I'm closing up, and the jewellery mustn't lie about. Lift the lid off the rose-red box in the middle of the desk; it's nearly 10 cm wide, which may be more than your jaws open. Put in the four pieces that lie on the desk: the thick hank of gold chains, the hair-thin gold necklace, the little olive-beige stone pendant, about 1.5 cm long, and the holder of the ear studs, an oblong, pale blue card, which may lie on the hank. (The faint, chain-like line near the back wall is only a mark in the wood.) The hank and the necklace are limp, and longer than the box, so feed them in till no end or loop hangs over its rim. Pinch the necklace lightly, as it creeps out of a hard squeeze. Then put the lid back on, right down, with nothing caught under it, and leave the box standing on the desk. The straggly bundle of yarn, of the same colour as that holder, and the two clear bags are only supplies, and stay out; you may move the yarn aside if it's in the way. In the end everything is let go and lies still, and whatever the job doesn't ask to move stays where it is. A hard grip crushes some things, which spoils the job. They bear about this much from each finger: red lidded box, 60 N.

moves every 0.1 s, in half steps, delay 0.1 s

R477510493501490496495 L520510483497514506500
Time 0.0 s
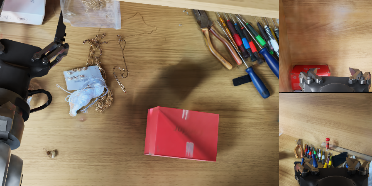C571 R663664291471556577592495538090e629649166 L497667320516527595599500483089e472645162

R456520485503480494495 L540520467494528515500
R441528481501476494493e509462455 L547524460492534517495
R441530479501476494495e517450445 L551522459494534517495
R436536474499474492492 L549524458494534517494
R437534476499474492494 L551524455492534517500
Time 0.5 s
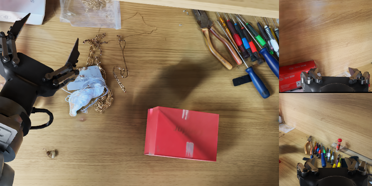C571 R652669288461556573584488553082e630643159 L508672311535536586590510459085e459639162

R435530478501472492492e522456463 L549522458492534517500
R437530478503472492495e533444460 L551522457492534517500
R436534472499472490492 L549522460494534517495
R434532474499474492494 L550520462494534515495
R435528478501474492492e530460482 L549522460492534517494
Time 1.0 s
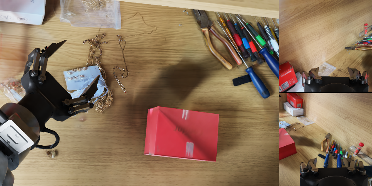C571 R636676283450558564567480571071e634635152 L520678300553548570571519432080e444633169

R435528478503472492495e540454483 L549520460494534517500
R434532472501470492492 L551520459494534515500
R437532476501472492494 L549522460494534517500
R435528480501474492492 L550520462494534517495
R435526480503472492495e533478504 L551520459494534517495
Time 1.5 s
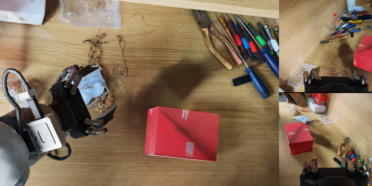C571 R621684277441561552547473584060e639629150 L532685290563562548544523413075e434633184

R435526480503472492492e539476505 L549520460494534517494
R436530474501472490494 L549520460494536515500
R458516485501482496500 L530512480497520508500
R465512490502486498494 L524512483497516508500
R462516489501484494495 L529516474495520511500
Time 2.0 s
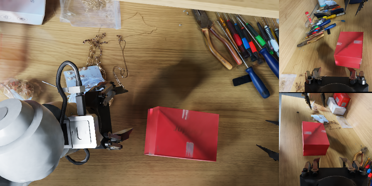C571 R607689273435564541527469591051e645626152 L543690281564571528517522404069e432637200

R460514489501484494500e520496512 L530514478495520509500
R475506495502490498500e517494508 L517508488497512504500
R481506492502490498495 L513508492499510504494e520522512
R481510492502490498495 L515508488499510506494e524526511
R479508494500492498500 L519506488499510504500
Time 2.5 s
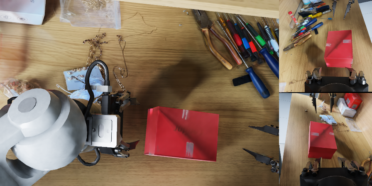C571 R601692271434566535516467593045e648626154 L548692276562576517502520402065e435641207

R483506496500494498500 L513506490499508504500
R485504496502494498500 L509506493499506504500
R487504496502494498500 L509504495498506502500e520518502
R488502497 L507504495498506502500e524520495
R488502499500496500500 L507504495
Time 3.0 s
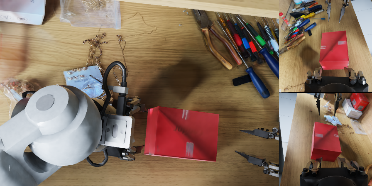C571 R597694269433567532511466593043e649626155 L551694274561579511495518402063e438645210

R490502497500494500500 L507504495498504502500
R494504497 L505504493
R498504498 Le513512494
Le513510490
hold
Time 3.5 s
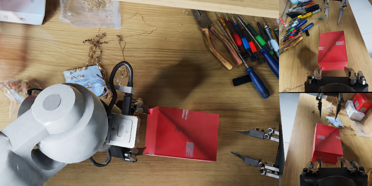C571 R595694269432567530508466594043e650627156 L552694273560580509492517402063e441647210

hold
hold
hold
R492516501500500498465 L508518499
R484532502500500498465 L516534498
R478540501500500502475 L522542495
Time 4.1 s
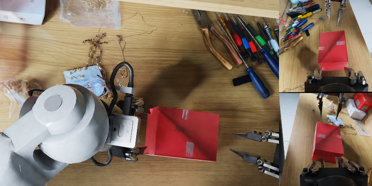C571 R595697269433568530508466594023e649628156 L553696273560579510493518402063e443648209

R478542503500500502493 L520544496500502502500e538526479
R482526502 L518530496e538524477
R484508502 L517512494
R484502502 L514502500
R482500502 L514500498
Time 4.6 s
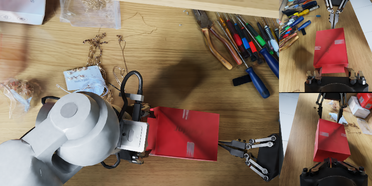C571 R591704269433568530507466594006e647631157 L558703272559580509491518402063e449653206

R486492502 L508496499e528514482
R490486501 L506490499e531516476
R490470501 L508472497
R492454501 L508456497
R492444501 L508446499
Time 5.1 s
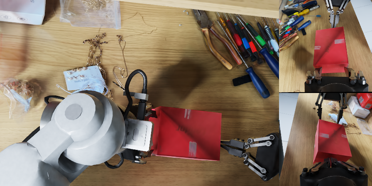C571 R590701269434568530508467594006e647631157 L558701273558581509492517402063e454655204

R492442501 L508442497e515510504
R492448501 L508448499e518510502
R494456501 L510454497
R492472499 L508470497
R492484499 L508484497
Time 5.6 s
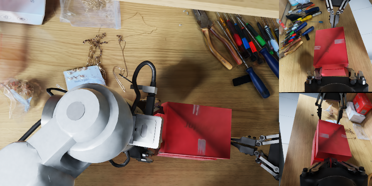C571 R590691270434568530508466594006e649629157 L558691273559581510492517402063e455656207

R492492499 L507492495
R492492499 L508494497
R492492499 L508494497
R490492499 L507494495
R492494499 L505494495
R492494499 L505494495
R492494499 L505494495
R492494499 L505496495
R492494499 L505496495
R492494499 L505496495
R492494499 L505496495
R489494528 L505496526
R487496558 L503496556
R488494548 L503496544
R488494548 L503500544
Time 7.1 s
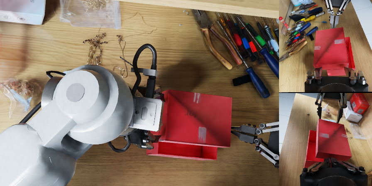C571 R590691276434568531508466594005e651632162 L558690279559580510492518402063e457657212

R487500560 L503502558
R489496556 L503500554
R489504556e525520559 L502506552
R487512562500500504500e523522570 L503514560498500498500e505496558
R488510552 L504512550e498492553
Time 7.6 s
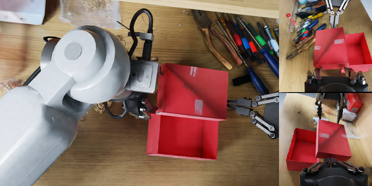C571 R589692290434568531509466594005e656639176 L557691293559580510492518402063e460659221

R487520546 L502524546498502500500
R488536550 L502538550
R489532542 L505532540
R490540529498498502500 L503542528
R491552525 L505554524e502498516
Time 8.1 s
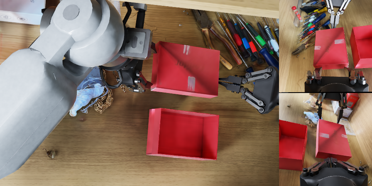C571 R588699302433568531509466594005e657644188 L557699305559581509491517402063e461658230

R490550519 L504550516e498496516
R487542508 L503542508498502502500
R490536503e470524502 L504536501
R492532501e466524498 L506532499
R490520501 L506522499
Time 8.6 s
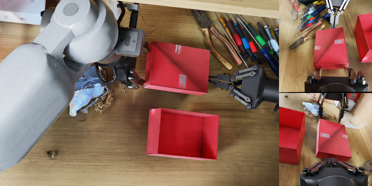C571 R588711305433568530508467594005e653649192 L556710308558581508491516402063e461658232

R492516501 L506518497
R492514499 L508516497
R492514499 L507516495
R496506499e477514497 L501508496
R500500498e477512495 L498500496
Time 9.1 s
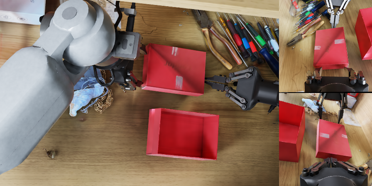C571 R588715305433568530508467594005e650651192 L556714308558581508491517402063e462658231

R504498500 L494498497
R510500501 L492498499
R514502500 L490500501
R512502499 L490500501
R508502499 L494500501
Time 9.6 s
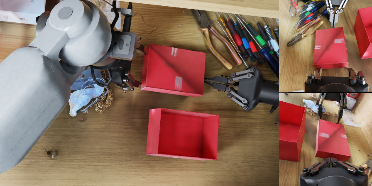C571 R589715305432567530508466594005e648652192 L555714308558581508490517402063e461658230

R506502499
R504502500
R504502500
R504502500
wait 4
R508492501 L484480504498498500500
R512484501 L475466507
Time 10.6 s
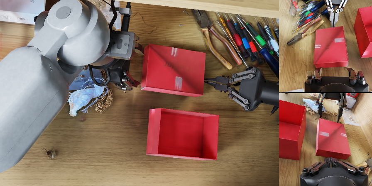C571 R590715305432567530508467594005e648652191 L554714308558581507491516402063e461658230

R514480502 L472462516
R510482501 L481470510502498498500
R508480503498500500537 L489484507
R507478505498500500537 L496496502e485490510
R505476509502500500527e523486507 Le485490512
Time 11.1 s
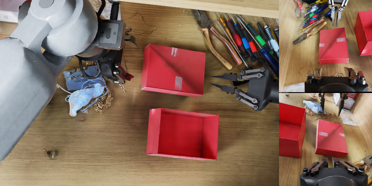C571 R593711305432568529508468594024e651650191 L549707310559580508492516402063e457656231

R503480508502500502509e525484507
R502488502
R502492502
R502490502
R502488504
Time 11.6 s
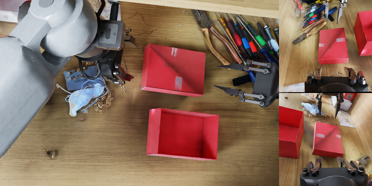C571 R594708306432567529509468594042e654648193 L549707310559580508492516402063e455655232

R501486506e517488508
R499490504e517488508
R498496500 Le491494509
R496498500 Le491494509
R496496500
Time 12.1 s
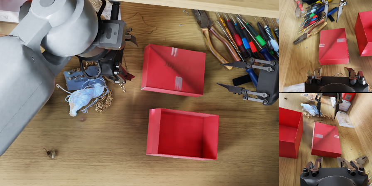C571 R595706306432567530509467594042e657646193 L549707310559580508492516402063e455654232

R496496500
hold
hold
hold
hold
hold
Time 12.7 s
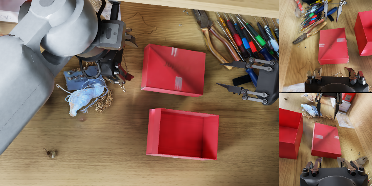C571 R594706306432567529509467594042e656647193 L549707310559580508492516402063e455654233

R492516501500500498466 L508516499
R482532500500500498466 L516532498
R476542499498500500476 L522542495
R476542499498500502493 L521546493
R482528500 L517530494
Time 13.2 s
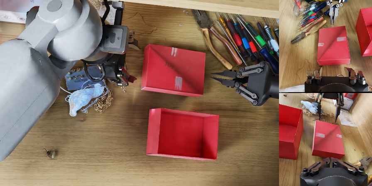C571 R591711307432568529508467594007e654648194 L553713310559580509492516402063e457655232

R488514499e472520499 L515516494
R486504502e470522500 L514504498
R482500504 L514502498
R488482503 L508484501
R494466501502500498500 L504468501
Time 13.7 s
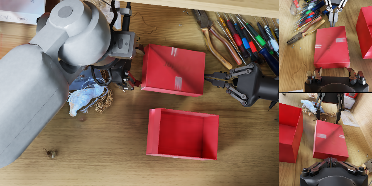C571 R588714307432568529509468594005e650651194 L556716309559581508492515401063e459657232

R497432494504498498500 L506434497504500498500
R498412486506498497500 L507410489505500495500
R500410468507498495500 L510406469507502493500
R501418445507498495500 L510416448509502493500
R501446429505498495500 L510444432507502493500e481500444
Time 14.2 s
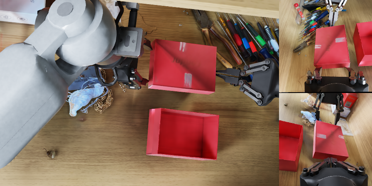C571 R587696303434568532508464593005e653647189 L556700305560579511493518402063e455655231

R501470425503500496500e515450422 L511464428505502493500
R500484434502500498500e512452432 L510478434503502496500
R499492430502498498500 L510486432503502496500
R499498428504498498500 L510492430503502496500
R498500432 L508496433e501500427
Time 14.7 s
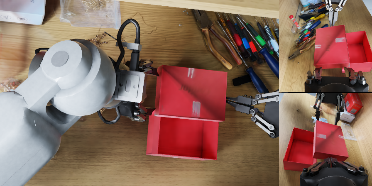C571 R588689287436569534506460591005e655637172 L556694290562577514494523403063e450654218

R499500456 L507494457e514506446
R500500466500500498500 L510494467501500496500
R498498468 L508494467
R498498464 L506496465501502496500
R499498472 L507494473e509500461
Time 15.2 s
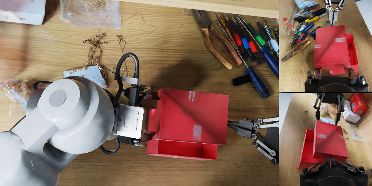C571 R588689277437570535505459591005e651631161 L557694279563576515494524403063e450653206

R497500476502500500500 L507494477e517504462
R498500482 L508494481
R498498482 L506494483
R498498486 L506494487
R497498488 L504494487504500498500e514502470
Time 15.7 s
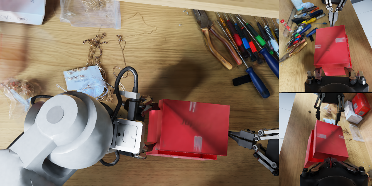C571 R589689273438570535505458591005e649627155 L557694275564575515494524403063e452653199

R496498486 L504496487e518504466
R498500486 L506494485
R497498492 L507494491
R498498496 L505494495
R498498498 L506494497e511504491
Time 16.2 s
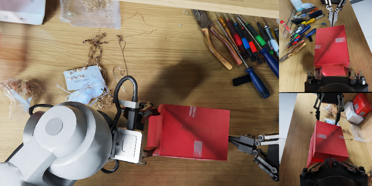C571 R589689271438570535505458591005e648625153 L557694273564575516495525403063e454653195

R498498496 L506494497e511504493
R498498496 L506494497
L506494497
L506496497
L504496498
L504496498
L504496498
L504496500
L504496500
L504496498
L504496498
L504496500
L504498500
R498508496504500501500 L506502497502502500500
R499516494508502503500 L506508497506504503500
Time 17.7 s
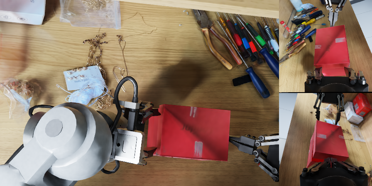C571 R589689271438569536505457590005e647625153 L557694273564575517495526404063e455654194

R499524492502502504500 L505516495504504501500
R497524492 L505520493e516504482
R498514500 L506514499e522508485
R500504504 L508506503
R503500506 L511502505
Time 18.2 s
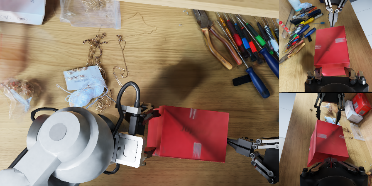C571 R590693270437568538506455589005e645625151 L558697273564575518493528404063e457654192

R505500505 L513500506
R502502504498500502500 L508498501498500502500
R496502500497500504500 L504498498496500502500e520510502
R498510500493500509500 L504500498491500507500e526516515
R498518502487500512500 L506504499487500510500
